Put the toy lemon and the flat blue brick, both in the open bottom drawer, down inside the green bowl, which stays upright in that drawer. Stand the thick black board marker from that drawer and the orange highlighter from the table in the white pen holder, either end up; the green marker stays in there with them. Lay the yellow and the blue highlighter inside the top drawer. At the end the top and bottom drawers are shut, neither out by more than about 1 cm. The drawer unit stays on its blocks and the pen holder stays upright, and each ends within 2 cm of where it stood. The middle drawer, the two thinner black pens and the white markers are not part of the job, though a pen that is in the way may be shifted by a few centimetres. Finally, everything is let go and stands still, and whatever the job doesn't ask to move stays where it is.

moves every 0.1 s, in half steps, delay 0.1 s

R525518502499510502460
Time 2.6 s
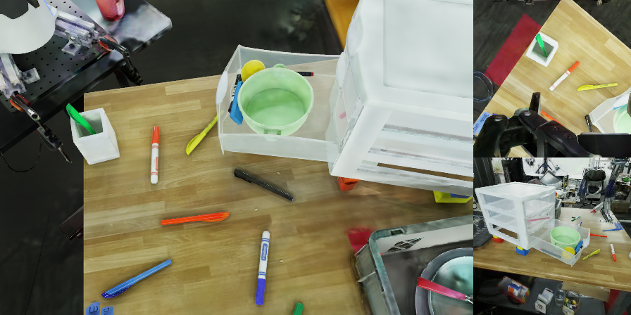C561 R436599371497600502569501573082e349518450

R547536504499520502460
R569554508497530501460
R566550507499526502460
R570554506499528502470
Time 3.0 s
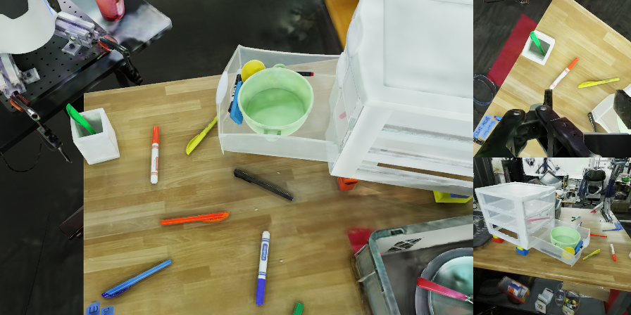C561 R441603372496600501574502567056e352516448

R573554505499532502479
R582556504499536502489
R569542504499528502500
R574542501499530502500
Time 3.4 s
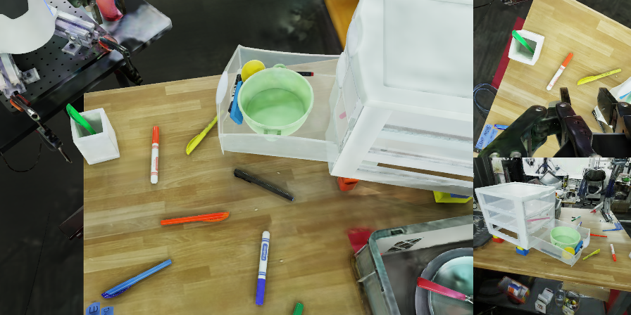C561 R450612373495600500583504556030e359514443

R579544499499532502500
R587548500499536502500
R575540497502530501500
R578544496502530501500
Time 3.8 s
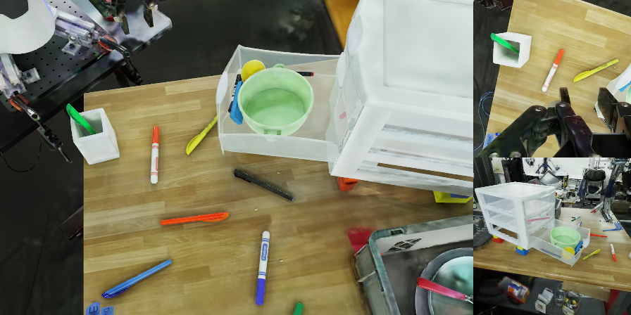C561 R459619375494600500590506543030e368513438

R580546495501532503500
R589552496499536502500
R574542495499530502500
R577546494499530502500
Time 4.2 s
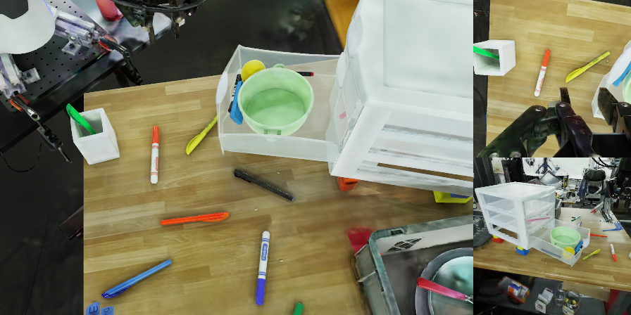C561 R470627377493600501596506528030e378513431

R578548490497532503500
R584552490496534505500
R572544490497528503500
R577548492497528503500
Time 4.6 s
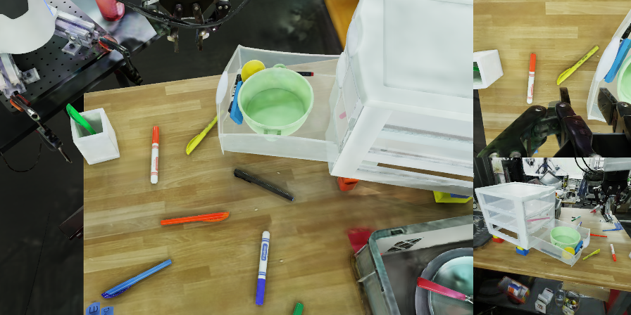C561 R478633378492600502599507515030e387514425

R581550493497530503500
R587552495497532503500
R578544496497528503500
R573542497497524503500
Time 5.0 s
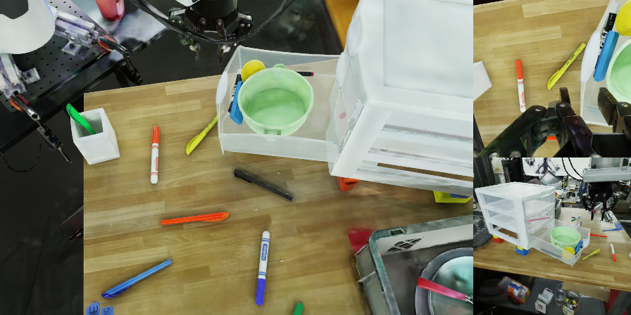C561 R488641378491600502600509500030e397517418

R566536494497522501500
R560530494497520501500
R553526494497518501500
R545520493497516501500
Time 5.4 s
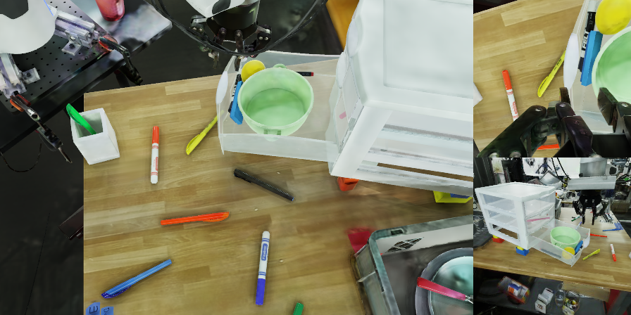C561 R494646379490599503599510491030e403521414

R539516493497512501500
R534514493497510501500
R531512492496510501500
R531512492496510501500
